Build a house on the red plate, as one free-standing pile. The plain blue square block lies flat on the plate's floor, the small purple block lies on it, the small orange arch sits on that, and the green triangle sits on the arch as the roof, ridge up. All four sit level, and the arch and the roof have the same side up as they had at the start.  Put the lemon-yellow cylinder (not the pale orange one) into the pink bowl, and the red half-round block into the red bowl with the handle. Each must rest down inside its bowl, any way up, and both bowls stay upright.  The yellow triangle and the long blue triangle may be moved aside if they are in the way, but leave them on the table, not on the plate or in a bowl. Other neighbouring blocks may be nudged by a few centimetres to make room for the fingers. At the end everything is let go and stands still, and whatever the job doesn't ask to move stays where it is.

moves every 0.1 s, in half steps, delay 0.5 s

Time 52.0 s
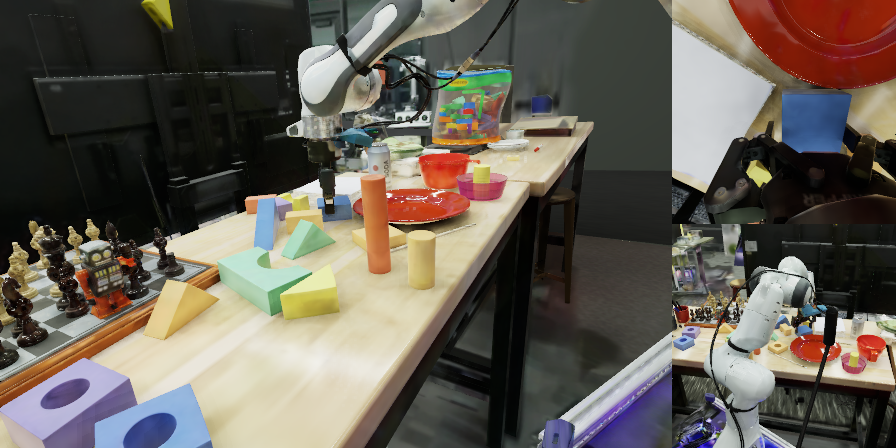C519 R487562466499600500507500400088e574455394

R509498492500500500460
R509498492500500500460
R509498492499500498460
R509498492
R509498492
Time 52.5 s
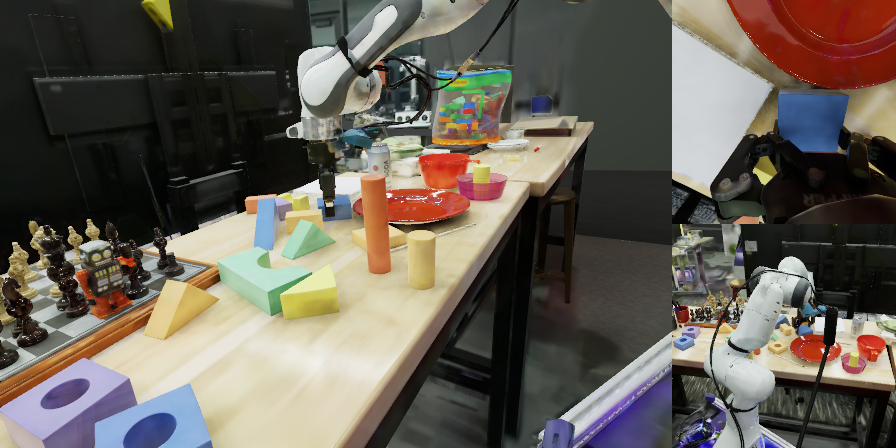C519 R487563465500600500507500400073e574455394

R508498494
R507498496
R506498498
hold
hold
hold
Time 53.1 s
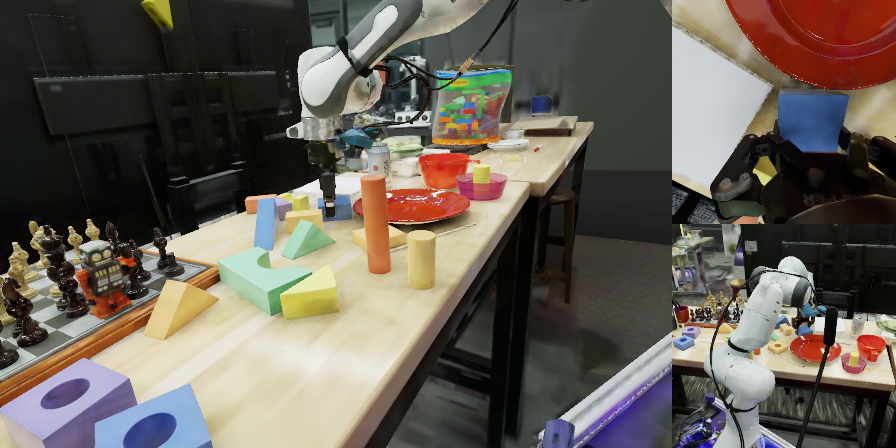C519 R487563465500600500507500400073e575455394

hold
hold
R497484500
R497470500
R502434499500504500490
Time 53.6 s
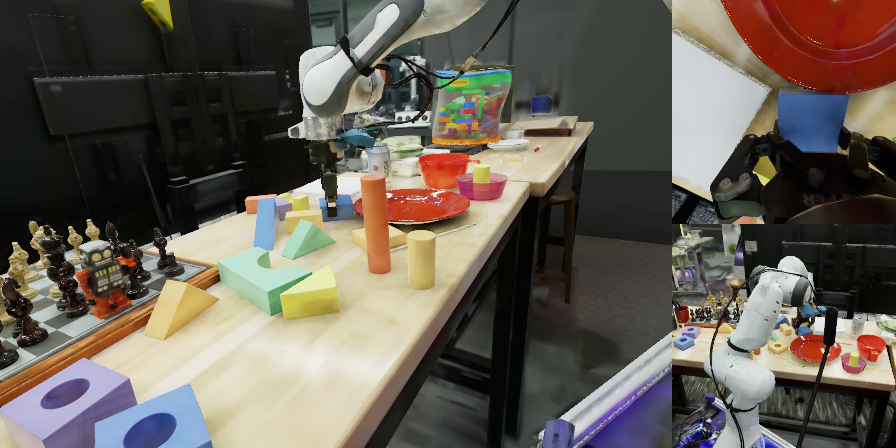C519 R488563464500600500507500400073e575454394

R505402496500508500490
R532380491497520500490
R556370489497528500490
R596400484496538501490
R630436477496544501490
R653490470497548500490
R664526468497550500490
R650558470501548502490
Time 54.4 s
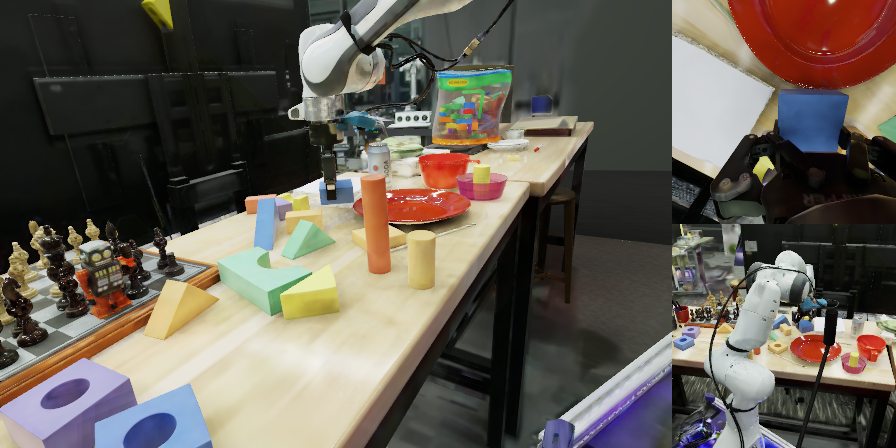C519 R490550465500600502501502400073e578449390

R633574471503544503490
R594576475503534503490
R561572480502526506490
R525554489502514506490
R502538496502508506490
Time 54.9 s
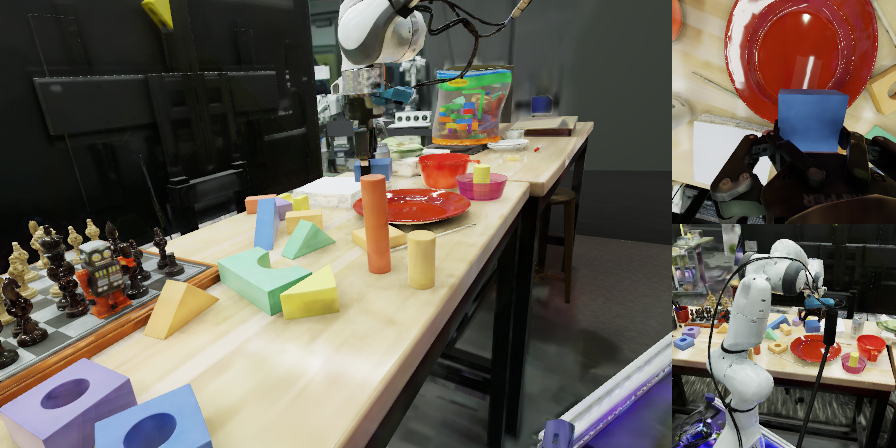C519 R514543464502600500473500404073e589437381

R488522505502504506490
R482514510502502506490
R481508511
R480504514
R480502514
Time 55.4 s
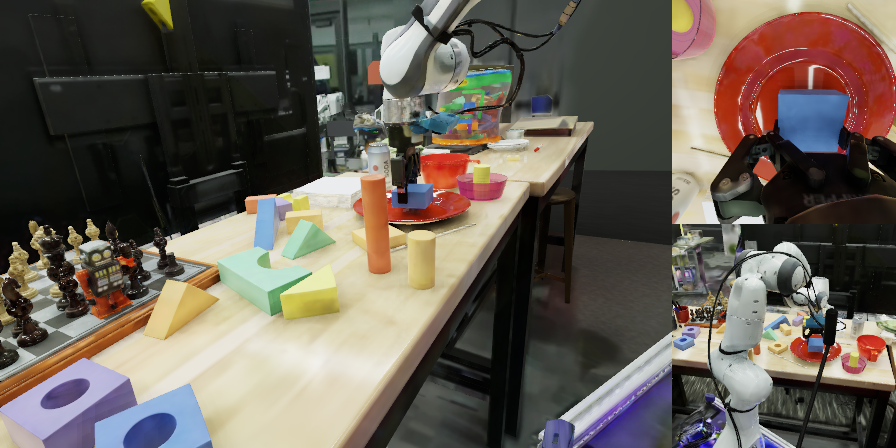C519 R533557460502600499456500410073e594434377

R479502515
R479502515
R479502515
R482502513
R485502510
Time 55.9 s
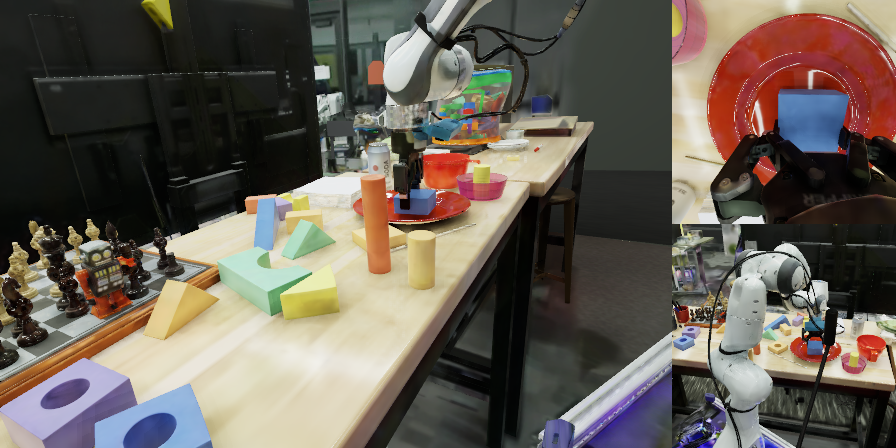C519 R533560458502600499455500411073e594434377

R488500508
R491500508
R495500504
hold
hold
hold
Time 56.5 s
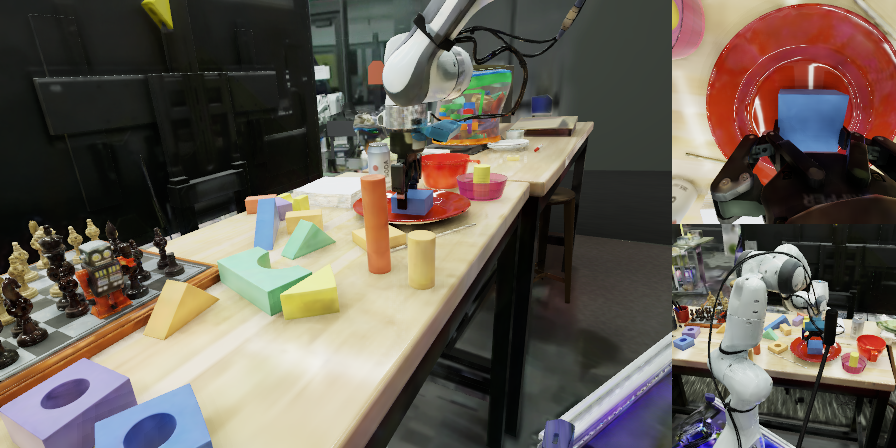C519 R532560459500600500454500411073e594434378

hold
hold
hold
hold
hold
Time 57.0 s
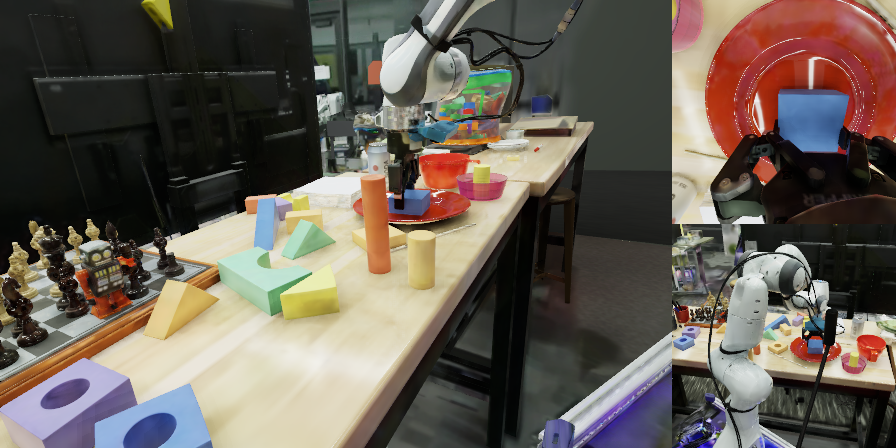C519 R530560461500600500454500411073e593435379

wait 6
R502504499
R501508502
R501508502500498500516
R501508502500498500516
R500508500500500500516
R500506500500500500510
R500492500
R500476500
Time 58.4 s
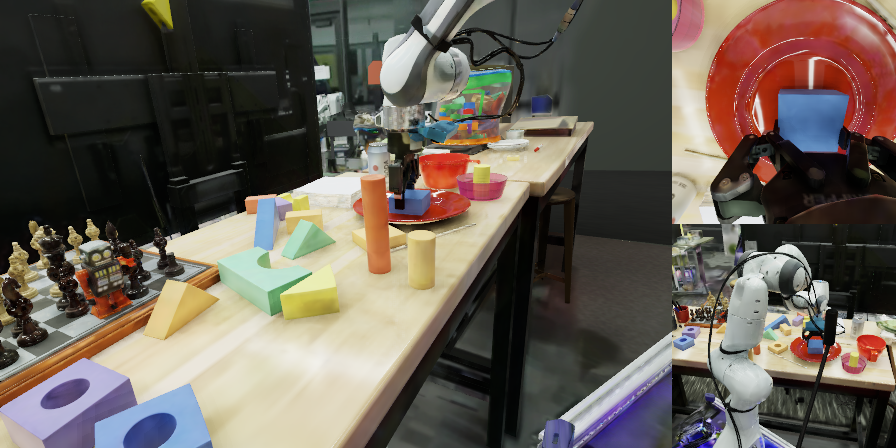C519 R531560461500600500455500411073e593435379

R490450501
R480424501500502500500
R437414503500512500500
R397414506501522502500
R359436507501534502463
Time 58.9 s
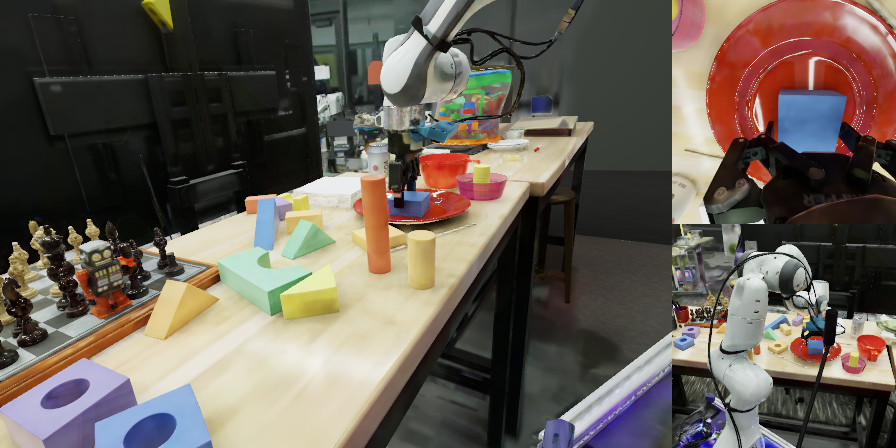C519 R531560461500600500455500411089e593435379

R336460511501540502463
R325488520501544502466
R323506529501546502475
R325520538502548499484
R326526542502548499493
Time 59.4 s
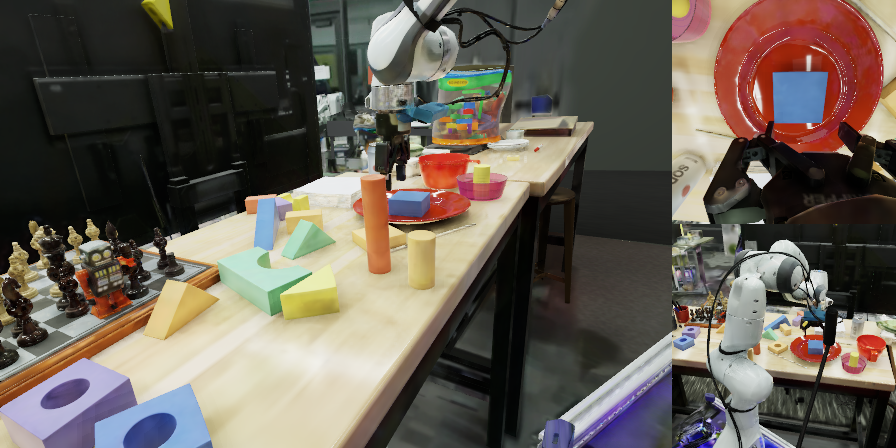C519 R525550462499600501452500412089e593434377

R334530546503544497500
R340532546503540497500
R367534544505534496500
R389534542505528496500
R423532539505520496500
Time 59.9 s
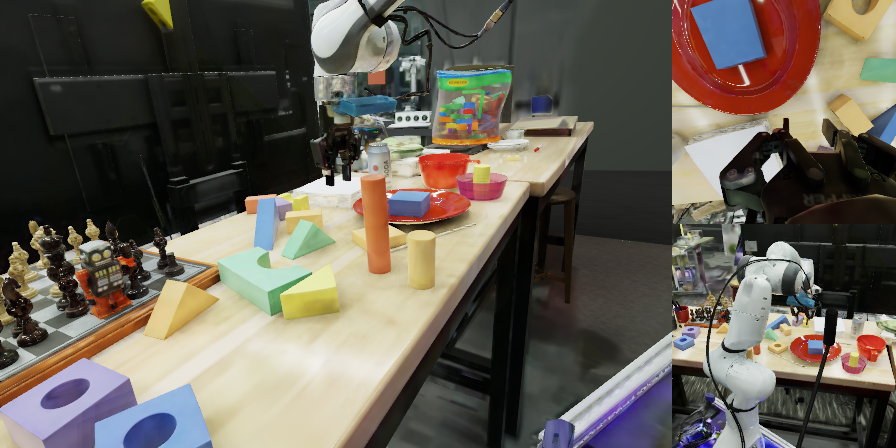C519 R490544460496600502430498428051e579443383

R450530537506516498500
R473526533506512498500
R491522529503510497500
R499514524503508497500
R503508519505508496500
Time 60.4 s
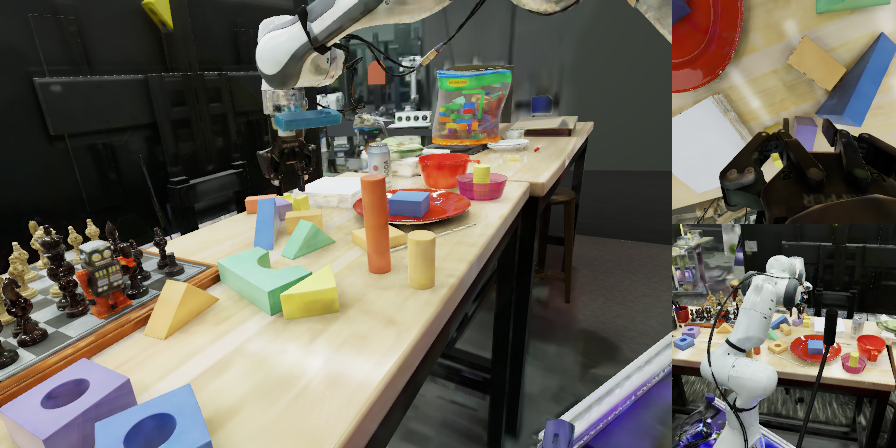C519 R465548463496600502418498443051e563461390

R504506515505506496500
R504504515503506495500
R506504513503506495500
R506506513503506495500
R505506512503506497500
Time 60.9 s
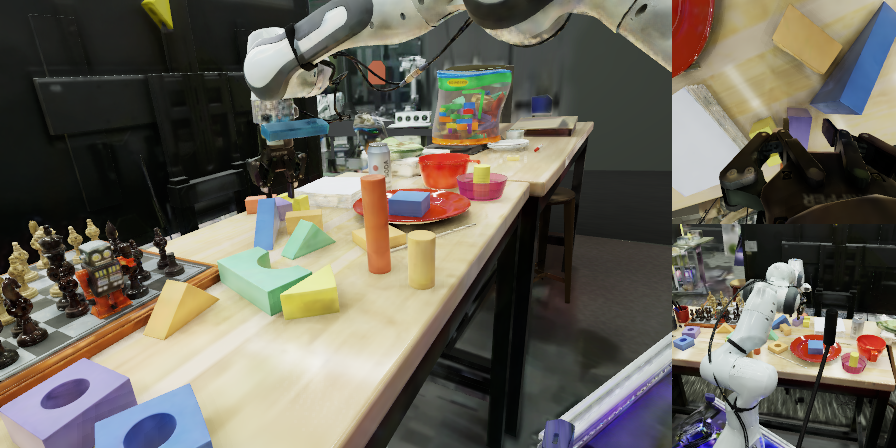C519 R459552465495600503416498445051e558470392

R502506509
R501504504
hold
hold
hold
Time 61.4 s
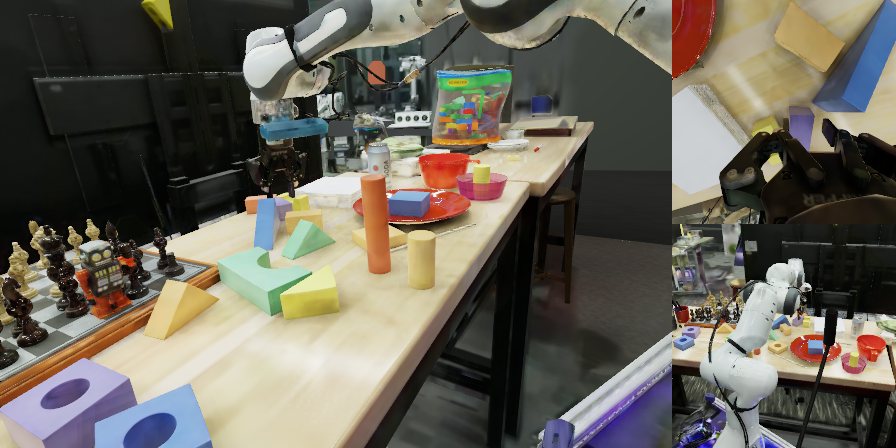C519 R460552466497600504416500446051e558471392

hold
hold
hold
R498508501
R498518504
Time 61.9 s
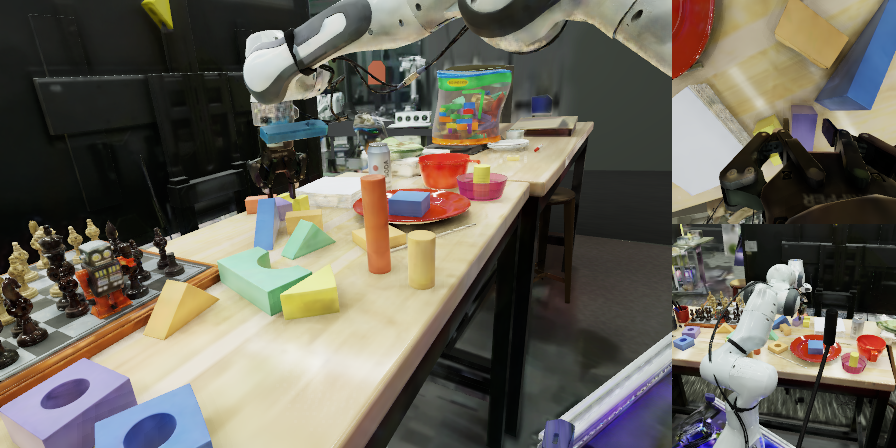C519 R460553467497600505415500448051e557472392

R495528504
R494532505
R494532508
R491526508
R489522509
R488520510
R488516510
R488512510
R488508510
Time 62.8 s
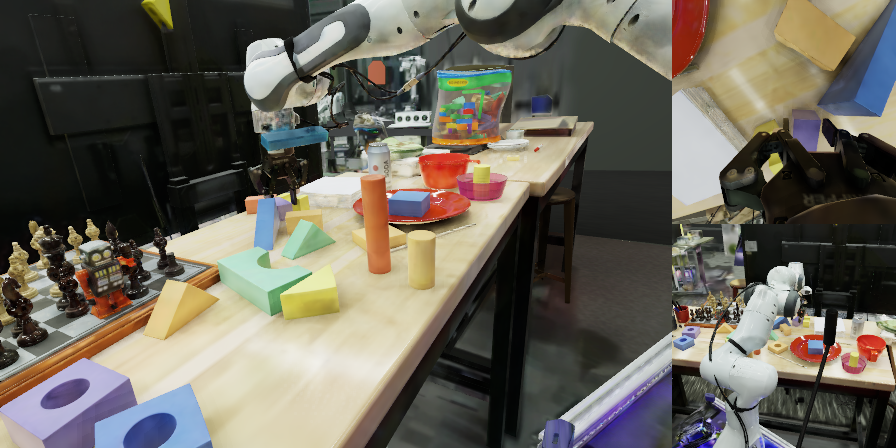C519 R460557467499600504415501448051e557474393

R489504509504500505500
R489504509504500505500
R494504505503500503460
R498504501501500502460
R502502499501500502460
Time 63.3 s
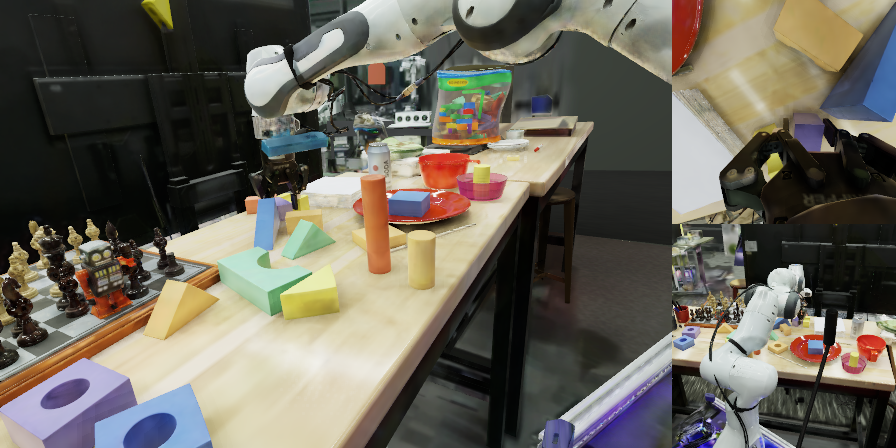C519 R460560467499600503415501448051e556475393

R503502497501500502462
R503502497500500500466
R506502495500500500466
R506502495500500500466
R506502495
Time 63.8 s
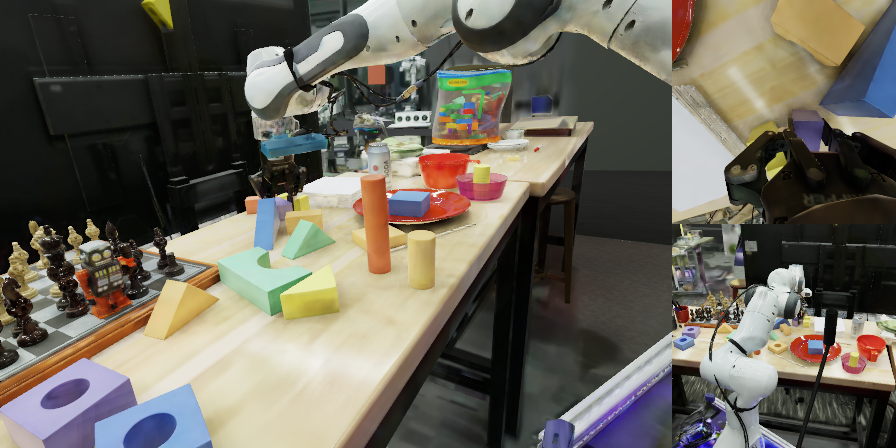C519 R459560468498600504415500448037e556476394

R506500495
R506498495
R506498495
R506500495
R506500495
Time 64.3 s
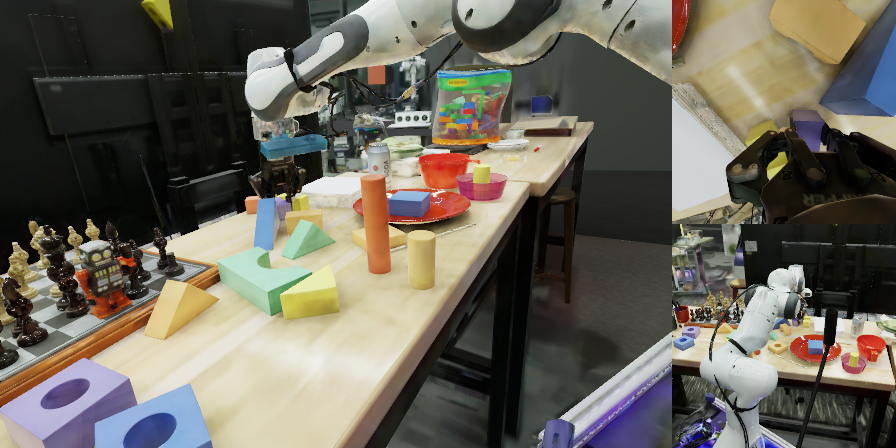C519 R459561468497600505415500448035e556476394

R506498498
R504498499
hold
hold
hold
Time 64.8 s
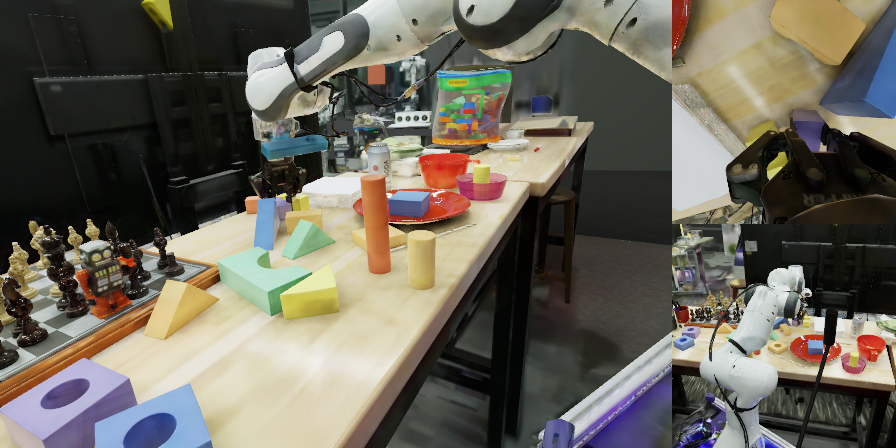C519 R459561468497600505415500448035e556475393

hold
R498482501
R498464501
R497430500
R499398498
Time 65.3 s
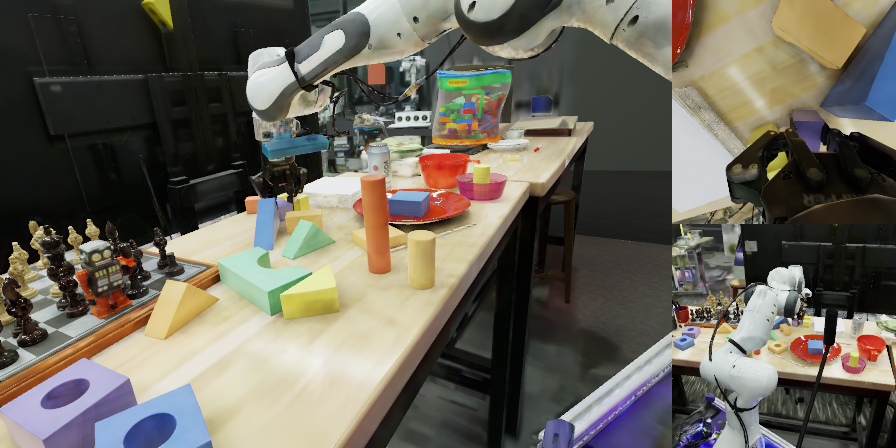C519 R460561467497600505415500448035e557474393

R531386490496494498490
R558384485496488498490
R607404475496478498490
R649424465493470498490
R678444457493462498490
R690458449494458500490
R698480437494456500490
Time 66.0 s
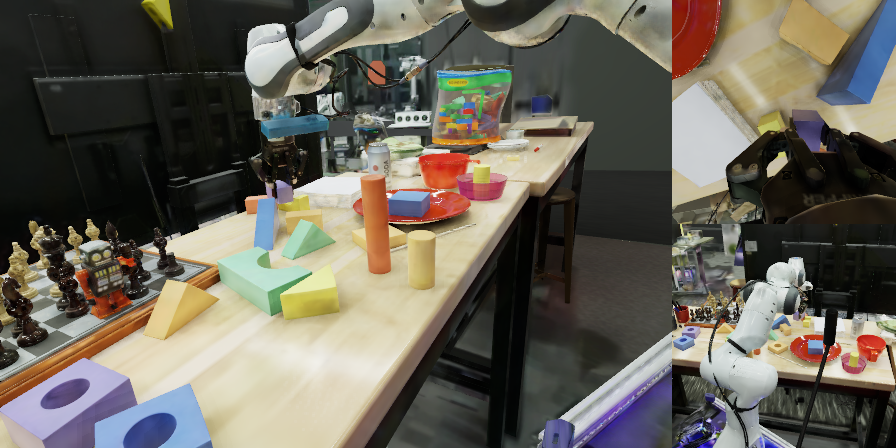C519 R461548469497600507415501448035e560468392

R700500427494454500490
R698516427497454500490
R690514436498454501490
R673510448501460504490
R657508456502464506490
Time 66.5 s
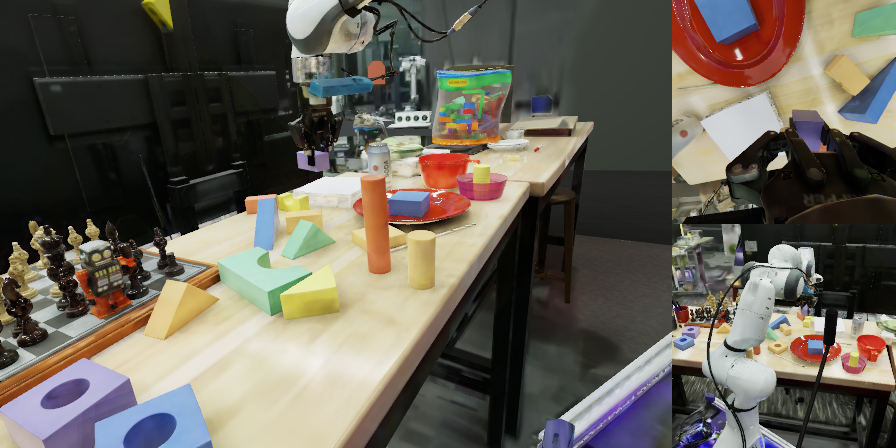C519 R487532470496600506425501434035e576447385

R616518470504472507490
R577528479504478507490
R529532491505484506490
R497534500505488506490
R481524508504492507490
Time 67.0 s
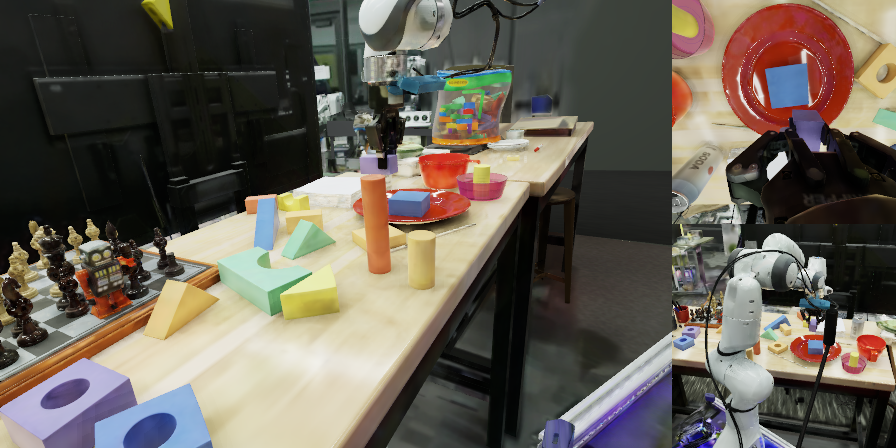C519 R524537460499600501443500418035e594431371

R476516515504492507490
R473508520504492507490
R470506523504492507490
R468500524502494506490
R469496526502494506490
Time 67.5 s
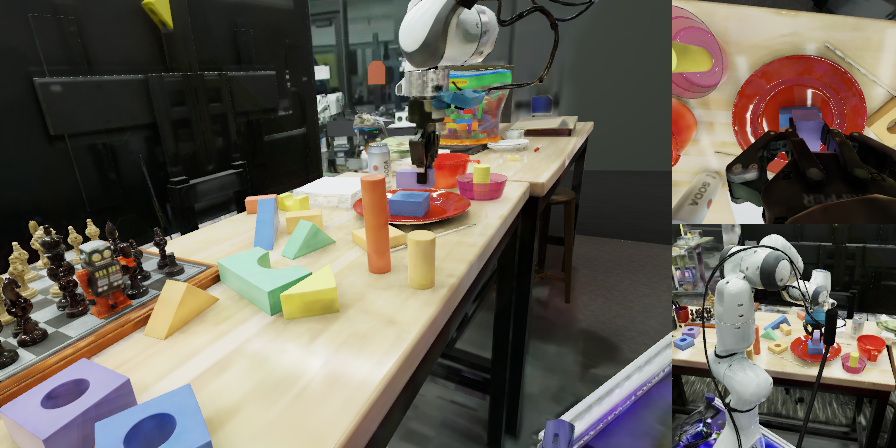C519 R541545455498600501450500413035e600428364

R468492527502494506490
R468490527502494506490
R468488527502494506490
R468488527502494506490
R469490526502494506490
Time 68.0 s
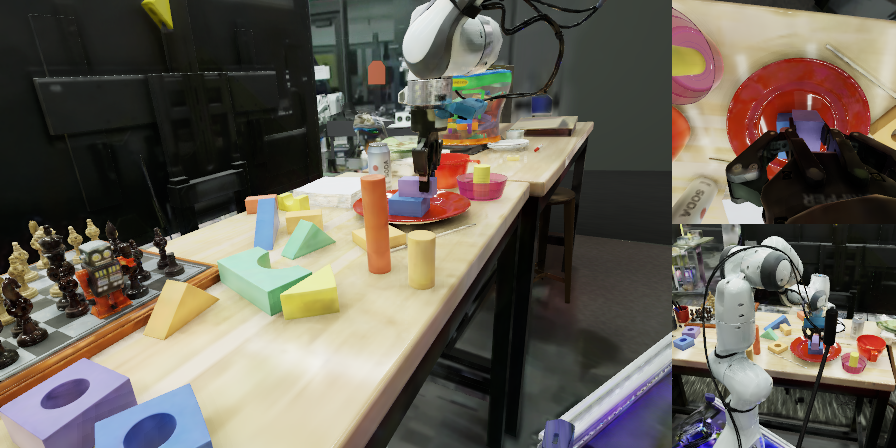C519 R541549454498600501450500413035e600428364

R474494519
R481498511
R490500503
R496500498
hold
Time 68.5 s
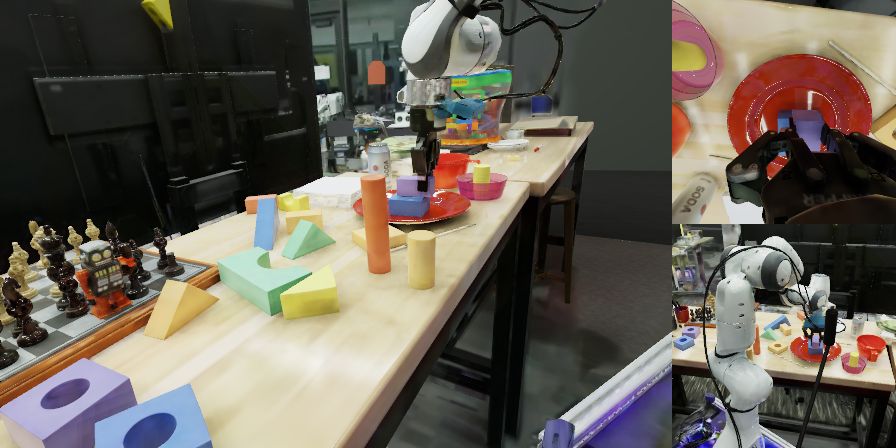C519 R540548455497600502452500412035e600428365

R503498497
R503498497
R503498497
R503498497
R503498497
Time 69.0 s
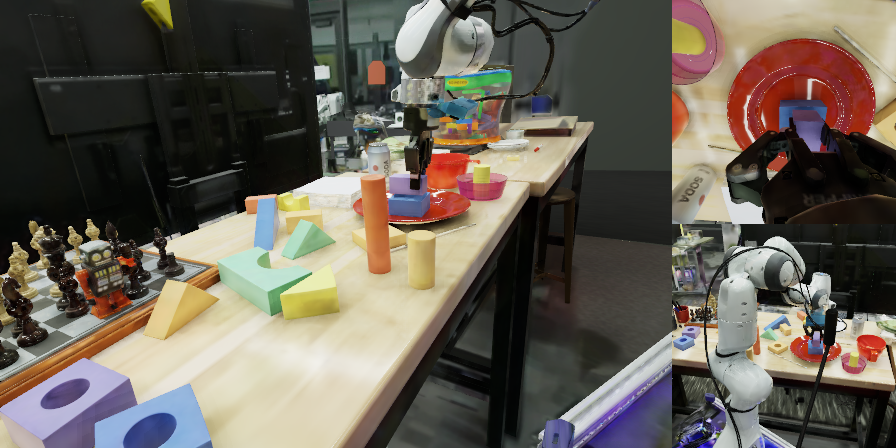C519 R537548457495600502453500412035e599429367

R503498497
R503498497
R503498497
R503498497
R503498497
R503498497
R503498497
R503498497
R502502499
R501506502
R501510502
R501514502
R501514502500502500522
R501512502500502500522
R500510503500502500522
R500510503500502500515
R498492504500502500506
R498476504
R488440502500498500500
R477408498500496500500
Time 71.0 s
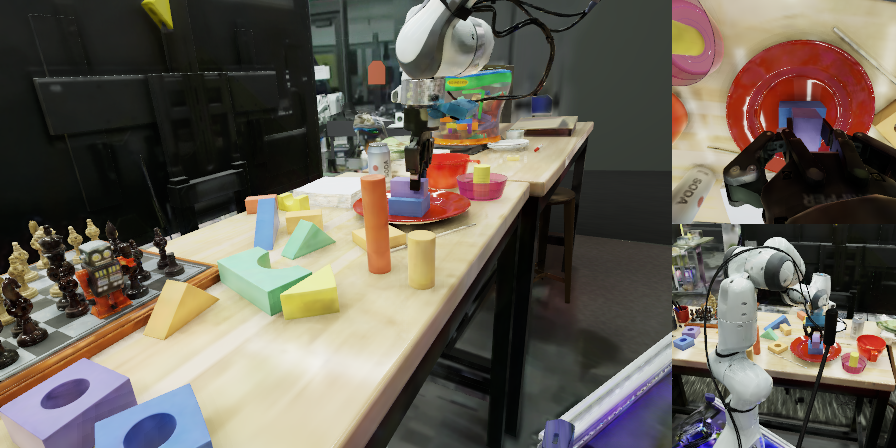C519 R537549457495600502453499412042e599429367

R432404484497484497500
R389412471496474495500
R348450463496462495505
R329486462496456493505
R324526471497454490500
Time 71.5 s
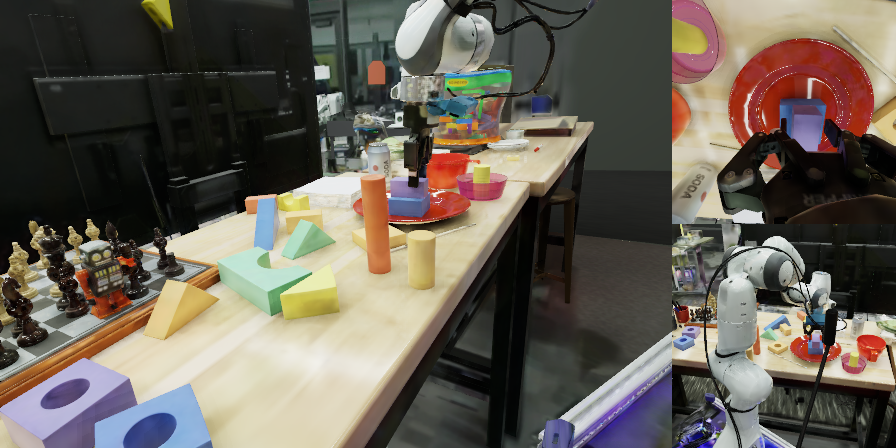C519 R537547458495600503453500412057e599429366

R324552481495452488500
R328572489495454488500
R330582494497456490500
R351586500495464491500
R371588502496472493500
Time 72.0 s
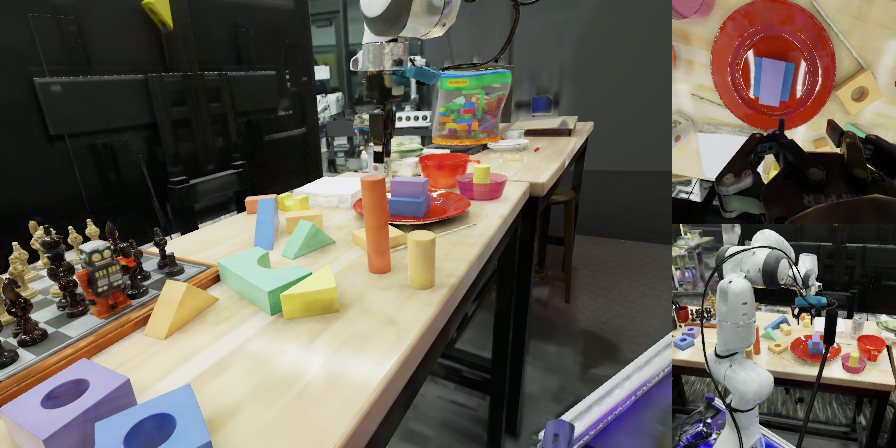C519 R517531451494600503467501406062e596428363

R410576511496480493500
R443566517499486493500
R471548519499492493500
R487534519500494494500
R494520518500496494500
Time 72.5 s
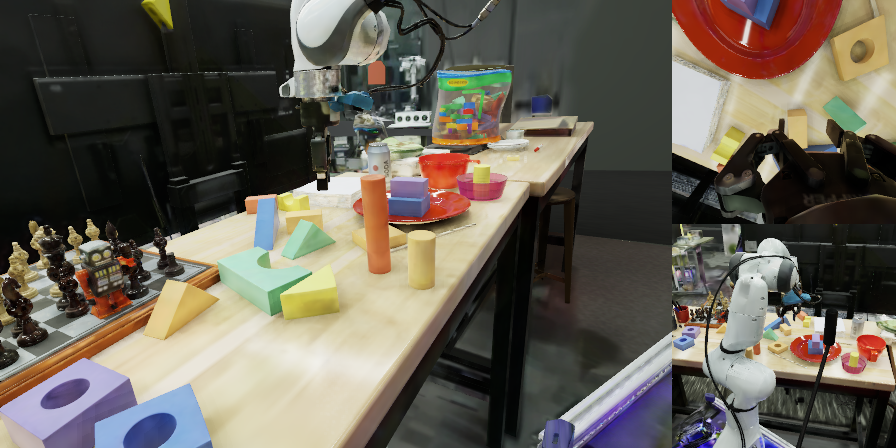C519 R486541443497600501495501400062e581438376

R497512515
R498510513
R499510511
R501512510
R499512508
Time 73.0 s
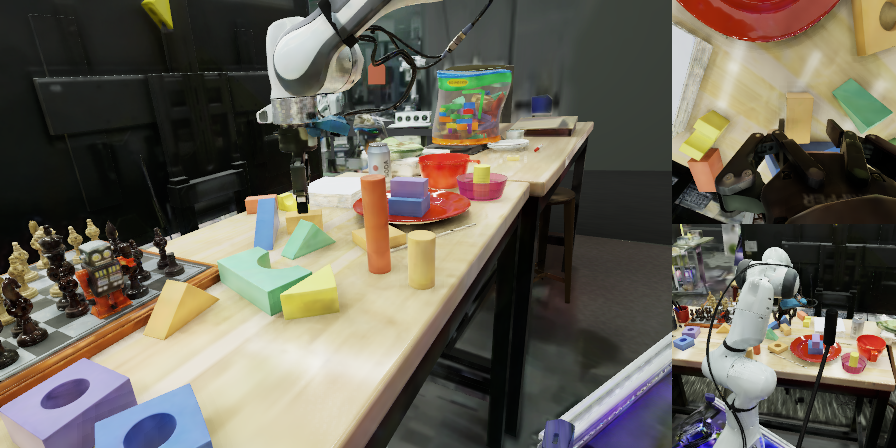C519 R475552442498600499503500400062e573447383

R498508507
R498504504
hold
hold
hold
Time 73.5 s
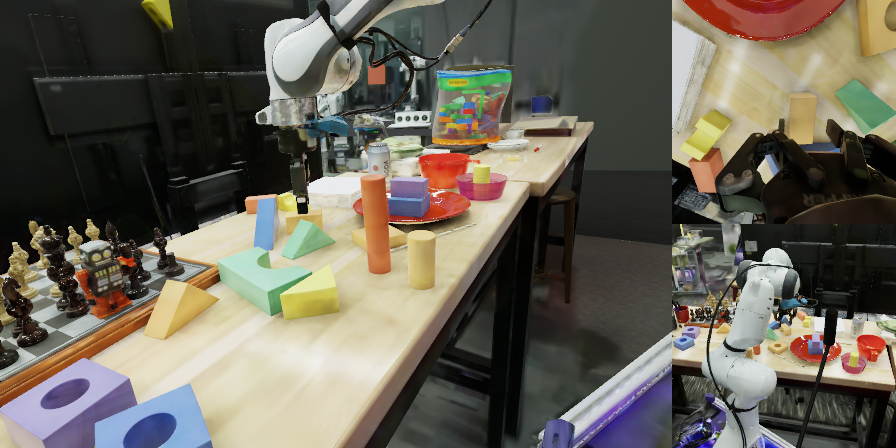C519 R474553443500600500504500400062e572448384

hold
hold
hold
hold
hold
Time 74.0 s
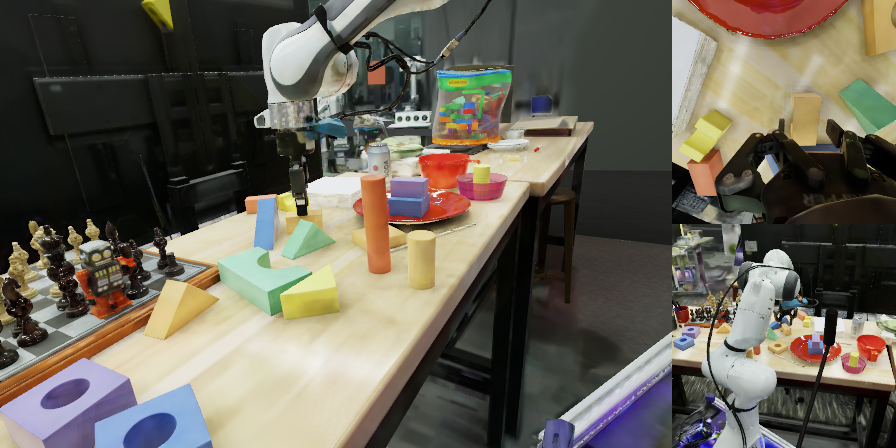C519 R474554444501600500505500400062e571450385

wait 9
R503508497
R502518496
R499524498
R497526503
R492528506
R489526509
R486528509
R485530510502502506500
R482526510502502506500
R482522510502502506500
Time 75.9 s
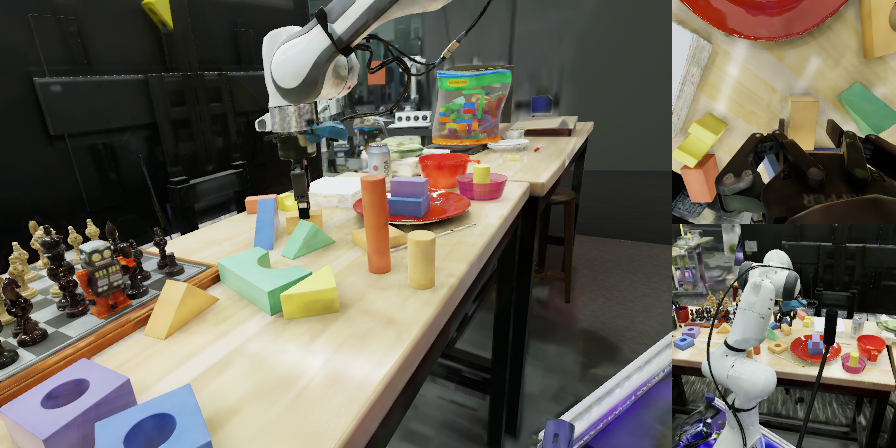C519 R475555443502600499505499400062e571450385

R484518509502502506500
R484516509504502505500
R485514507504502505460
R490514506503502503460
R494510502503502503460
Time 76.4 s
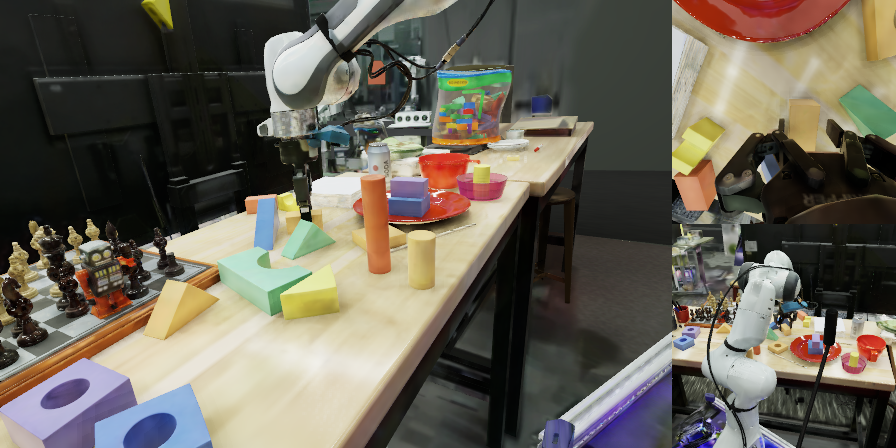C519 R476558443503600498505498400062e571450386

R497506503501502502460
R497504503501502502460
R497502503501502502465
R497502503501502502465
R497502503501502502465
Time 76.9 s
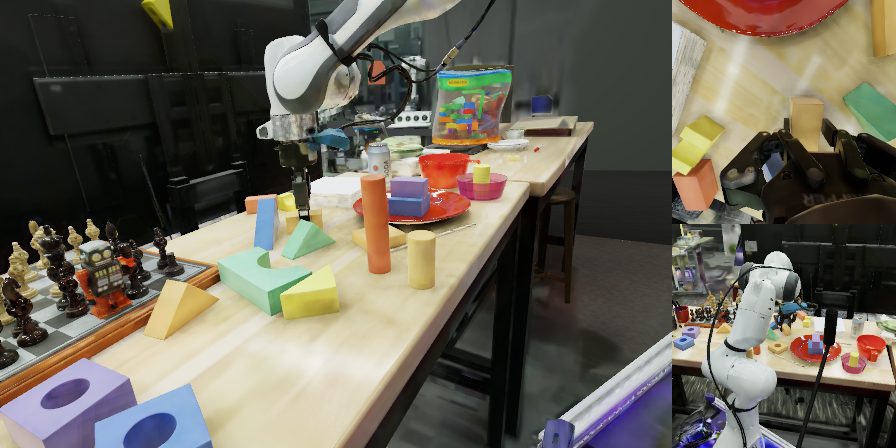C519 R475559443501600499505499400045e570451386

hold
hold
hold
hold
R500486500
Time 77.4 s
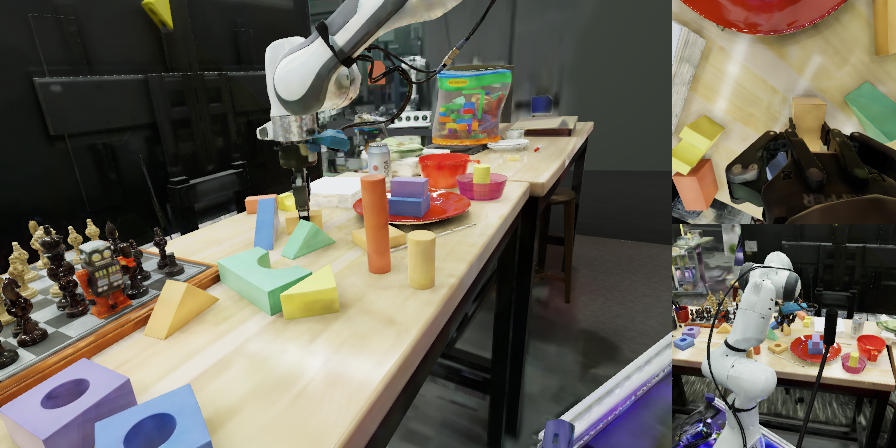C519 R474560443500600500505500400036e570451386

R500470500
R513436502500506500490
R526400506500510500490
R566374513499520498490
R602362516496530498490
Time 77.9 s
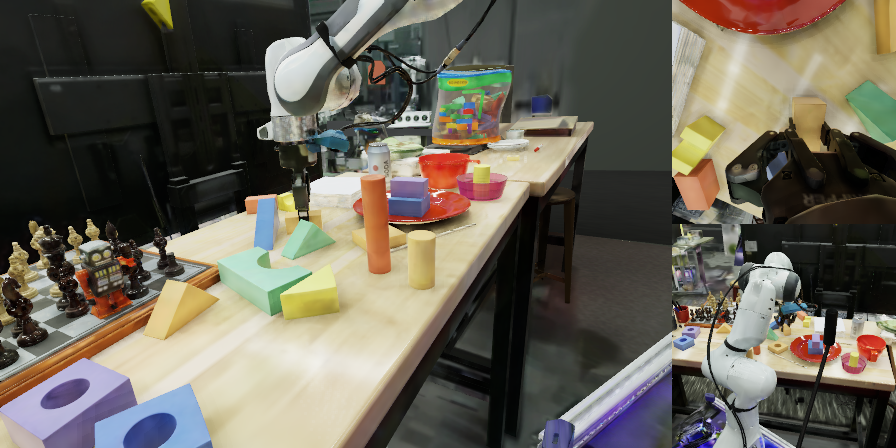C519 R474560444500600500504500400036e571450386

R639372516495536497490
R662388515493540498490
R674410510493542498490
R678426506493544498490
R679442503493542498490
R677452502493540498490
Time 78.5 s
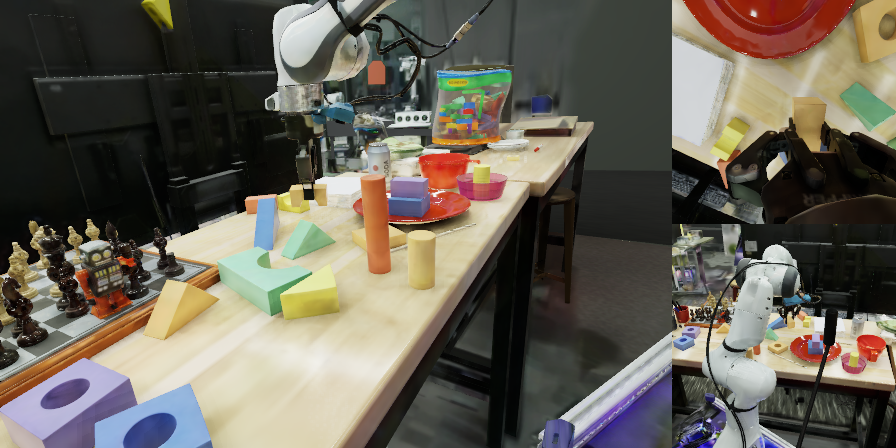C519 R480544449499600503494503400036e576444382

R662472499493534498490
R645486495493528501490
R601512486493518501490
R561532482494512502490
R523540481495504504490
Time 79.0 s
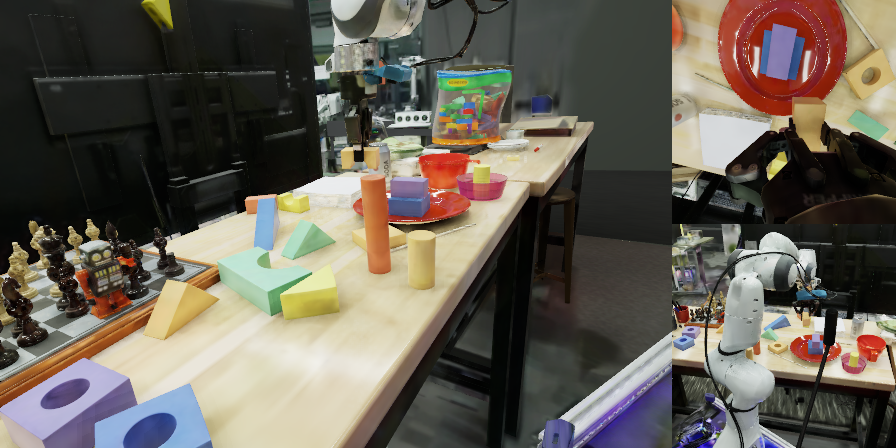C519 R510530458500600503467503406036e590433373

R503540482
R496530485
R492524491
R491518492
R490514495
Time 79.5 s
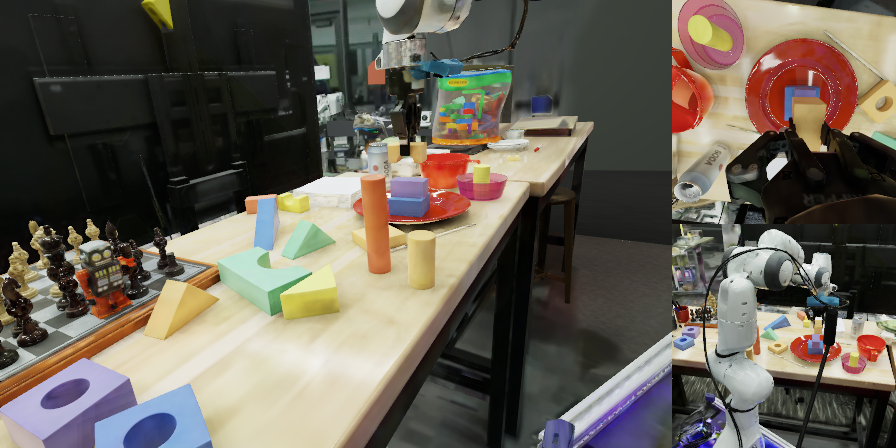C519 R533531461502600501453502412036e598429367

R489508496
R489502496
R490498498
R490496498
R490496498
